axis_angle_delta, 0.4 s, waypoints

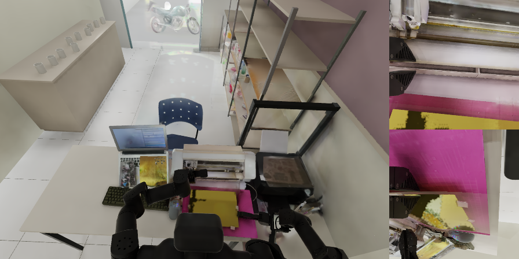R 313 -286 116, 28 84 -46, -2 49 87, 7. L 535 9 139, 43 -15 -89, -90 -10 -42, 14. Camera -83 18 1293, 69 0 -73, 3 -100 3

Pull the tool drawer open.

right gripper: 1.9
left position: -0.1 0.1 -2.1; rotation: -0.17 0.45 -0.87 0.1; gripper: 1.4
